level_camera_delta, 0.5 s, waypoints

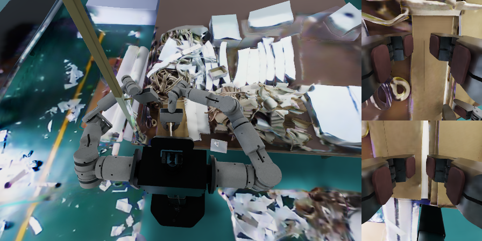R -89 1348 634, -9 100 0, 100 9 0, 30. L -186 1344 828, 35 93 11, 94 -35 -2, 38. Camera 1393, 0 88 47, 100 0 0

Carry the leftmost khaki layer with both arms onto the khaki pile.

R498504501500500500502 L498506500500499501499
